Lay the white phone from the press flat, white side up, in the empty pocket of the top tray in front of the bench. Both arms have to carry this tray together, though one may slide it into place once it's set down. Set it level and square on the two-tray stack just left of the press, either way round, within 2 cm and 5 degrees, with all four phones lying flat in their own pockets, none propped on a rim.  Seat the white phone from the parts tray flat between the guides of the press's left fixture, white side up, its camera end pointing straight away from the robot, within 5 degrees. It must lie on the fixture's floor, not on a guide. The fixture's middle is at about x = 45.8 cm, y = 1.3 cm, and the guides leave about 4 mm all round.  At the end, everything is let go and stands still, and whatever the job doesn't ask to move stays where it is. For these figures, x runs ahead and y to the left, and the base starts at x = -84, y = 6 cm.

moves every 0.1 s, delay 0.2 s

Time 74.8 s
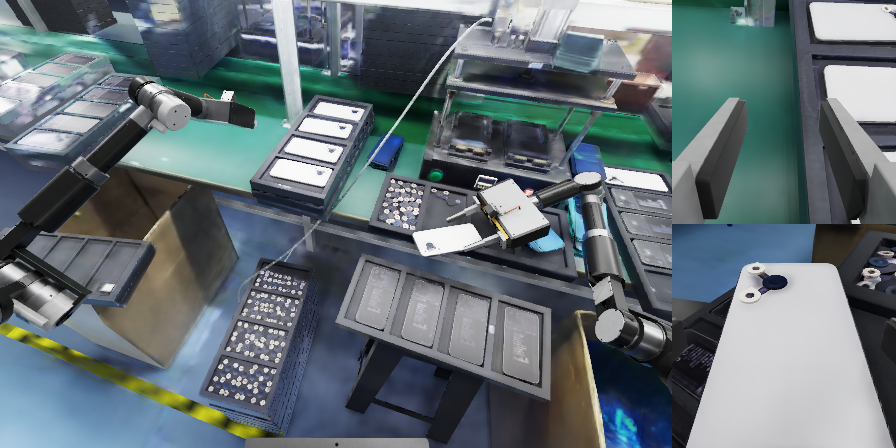C550 R572655367410539481479501598081e614627297 L444620433533563571593491465030e375607310 E500550

R501502500
R501502501
hold
hold
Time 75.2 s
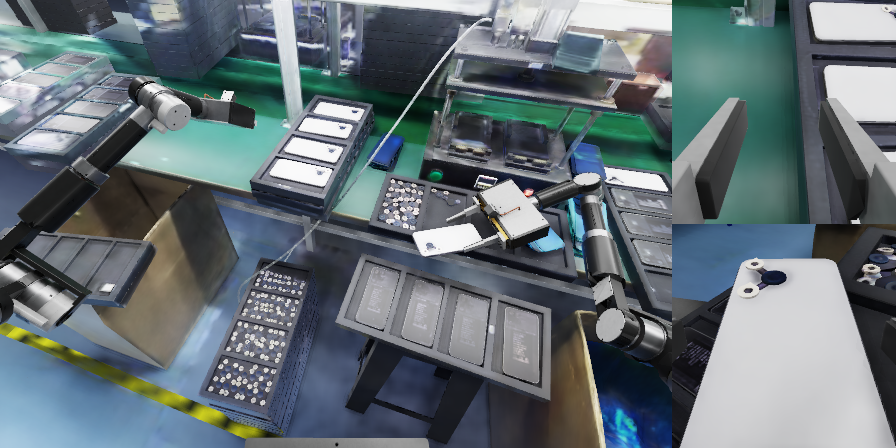C550 R572656367410539481479501598081e614627297 L444620433533563571593491465030e375607310 E500550

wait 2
R500502500
R500503500500501501500
R500503500
R500503500
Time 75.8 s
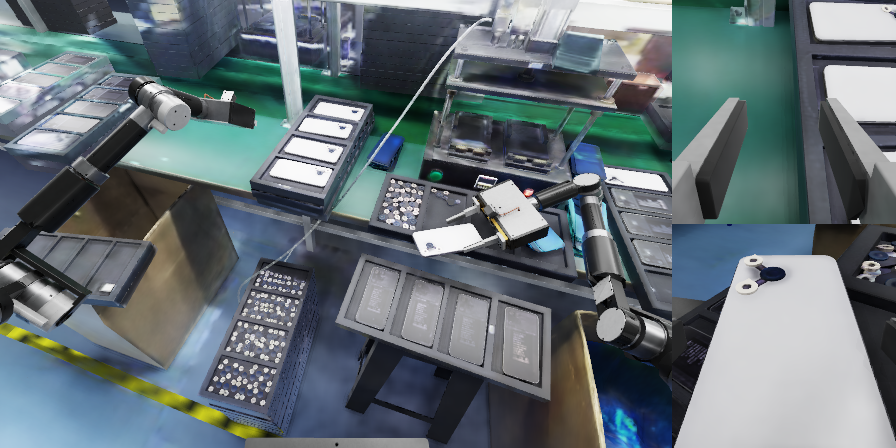C550 R572656368410539481480501598081e614627297 L444620433533563571593491465030e375607310 E500550

R500502500
R500502500
R499502500
R499503500
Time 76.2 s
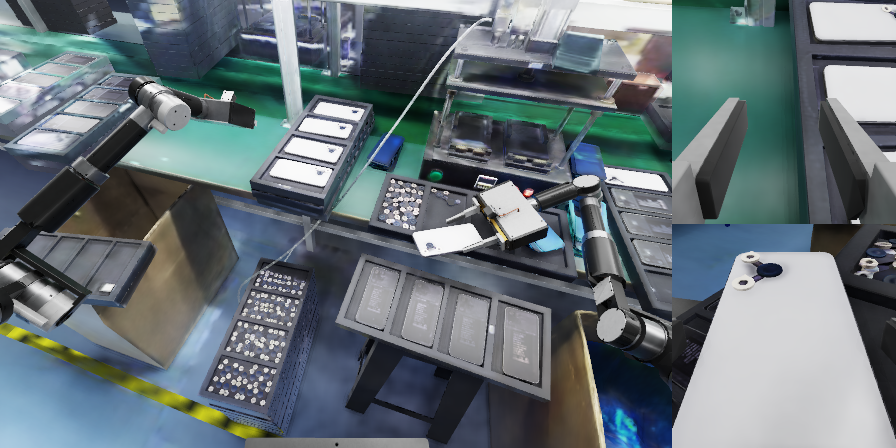C550 R572657368409538481480500598081e614627297 L444620433533563571593491465030e375607310 E500550

R500502501
R500502500
R500502500
R500503500
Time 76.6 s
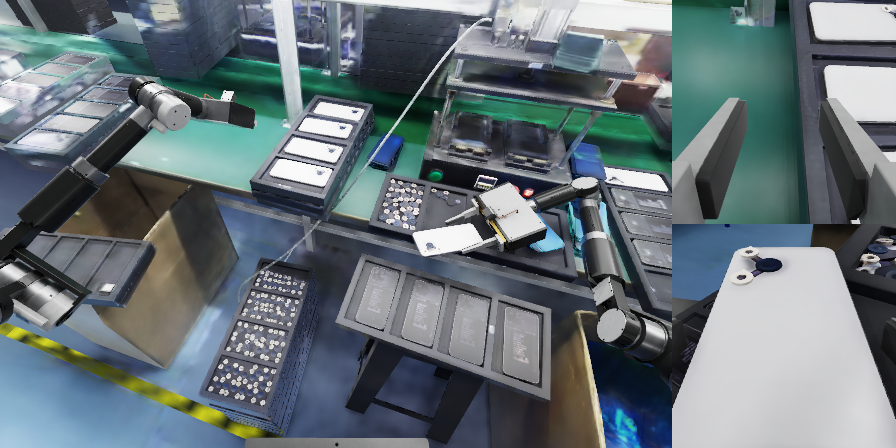C550 R572658368409538481480500598081e614627297 L444620433533563571593491465030e375607310 E500550

R500503500
hold
hold
hold
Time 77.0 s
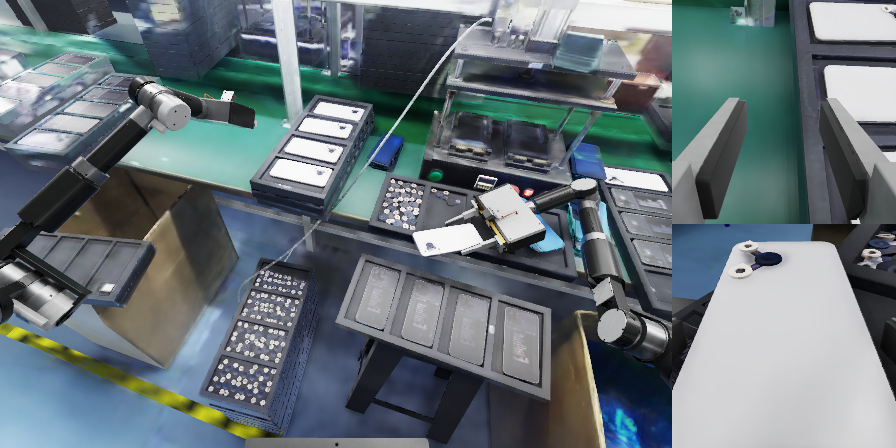C550 R572659368409538481480500598081e614627297 L444620433533563571593491465030e375607310 E500550

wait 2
R499500500500501500460
R500500500500501500460
R500500500500500500460
R500500500500500500460
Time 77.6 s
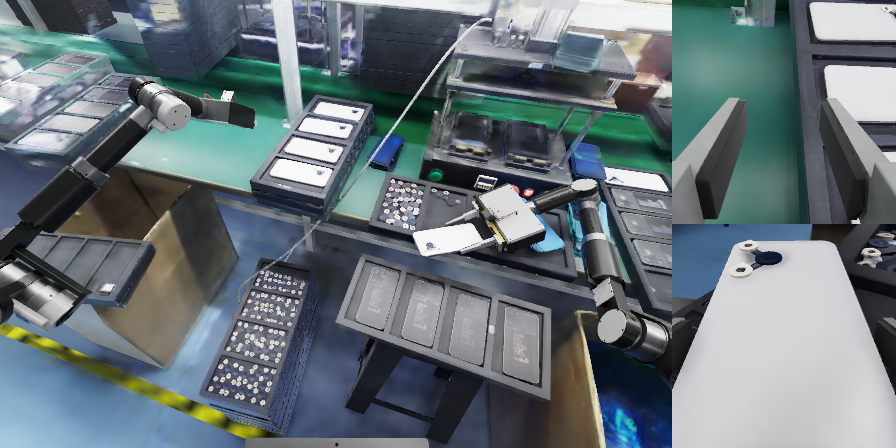C550 R572659368409538482481500598074e614627297 L444620433533563571593491465030e375607310 E500550

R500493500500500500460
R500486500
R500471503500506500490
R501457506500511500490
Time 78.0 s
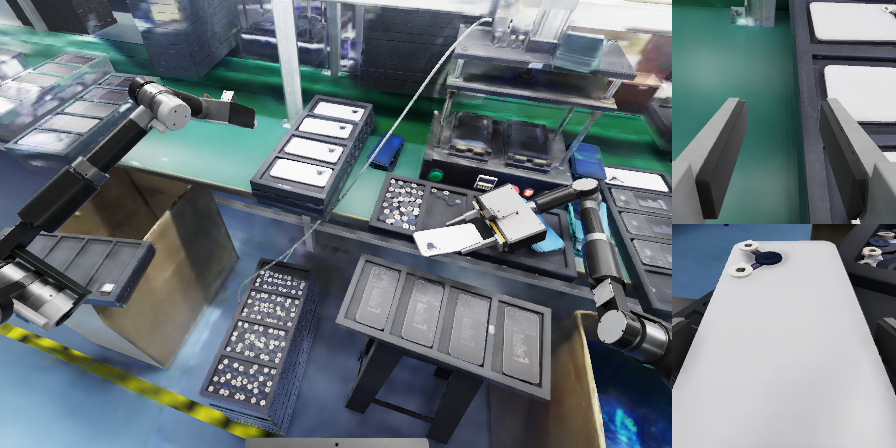C550 R573657368410539482481501598074e614628296 L444620433533563571593491465030e375607310 E500550

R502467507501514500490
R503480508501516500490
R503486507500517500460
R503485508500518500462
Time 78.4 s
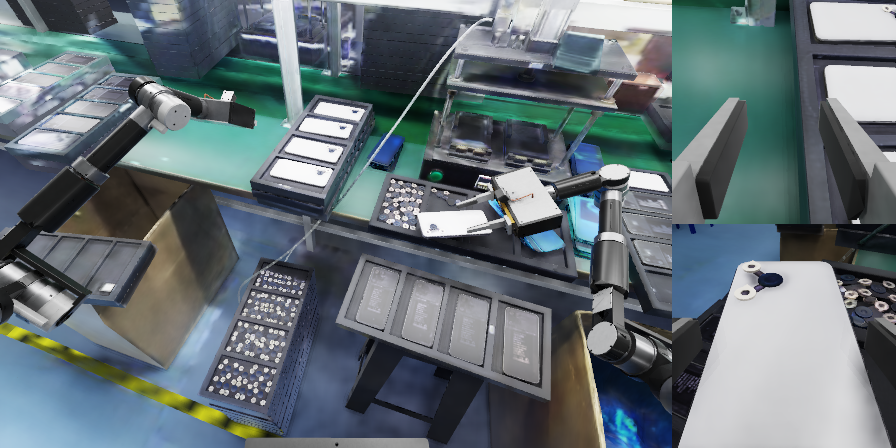C550 R574643371408539500501501600038e609633291 L444620433533563571593491465030e375607310 E500550

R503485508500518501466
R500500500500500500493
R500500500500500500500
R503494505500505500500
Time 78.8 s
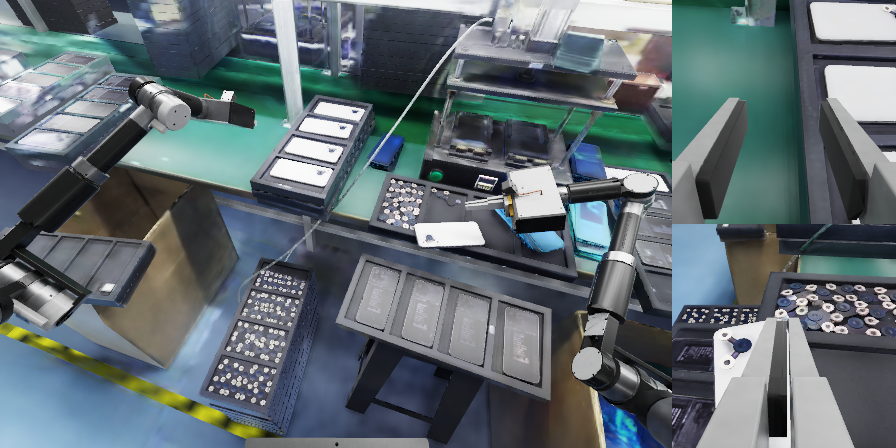C550 R574639373409539515517501599000e605638286 L445620433533563571593491465030e376607310 E500550

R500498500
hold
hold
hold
